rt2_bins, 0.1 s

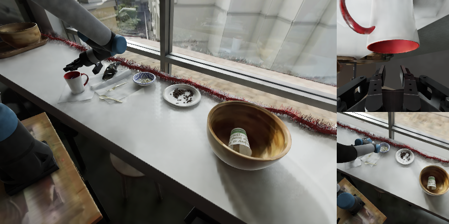R 309 436 155, -70 59 -40, -65 -76 2, 27. Camera 145 -541 589, 51 54 -67, 74 -67 2

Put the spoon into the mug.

0 128 128 133 120 121 126 179
